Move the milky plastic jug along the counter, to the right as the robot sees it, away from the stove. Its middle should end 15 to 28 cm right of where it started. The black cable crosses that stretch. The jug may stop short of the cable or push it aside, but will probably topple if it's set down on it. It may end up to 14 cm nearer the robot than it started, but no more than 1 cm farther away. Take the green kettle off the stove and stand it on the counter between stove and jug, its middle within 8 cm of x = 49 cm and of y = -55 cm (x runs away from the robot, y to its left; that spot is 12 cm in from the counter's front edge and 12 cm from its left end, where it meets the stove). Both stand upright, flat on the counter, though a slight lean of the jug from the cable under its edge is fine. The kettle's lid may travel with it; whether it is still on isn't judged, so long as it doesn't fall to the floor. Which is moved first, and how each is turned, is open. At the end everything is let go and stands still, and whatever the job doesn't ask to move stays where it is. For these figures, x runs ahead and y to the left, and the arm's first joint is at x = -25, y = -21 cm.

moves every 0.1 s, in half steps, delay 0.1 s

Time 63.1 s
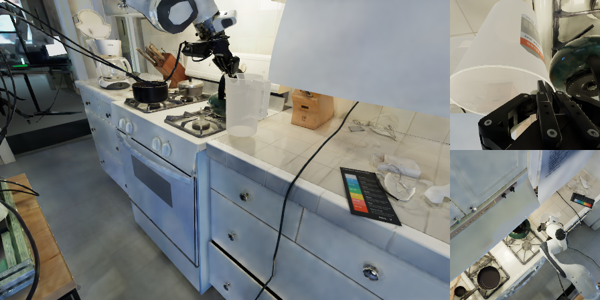C528 R509540457542586527441503581007e379467384

R498494494
hold
hold
R500504500
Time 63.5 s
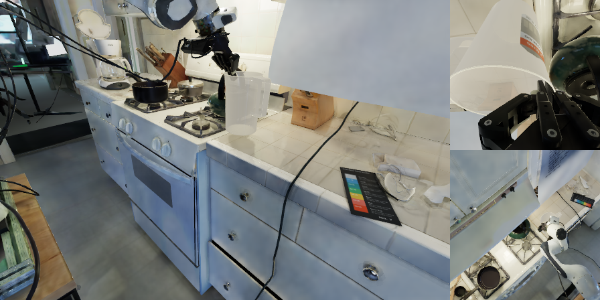C528 R509539456542587527441503581007e378466383

R500504500
R500504500
R500504500
R500504500
R500504500
R502504500
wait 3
R513502487
R524500474
R542500453
R555498438
R565496431
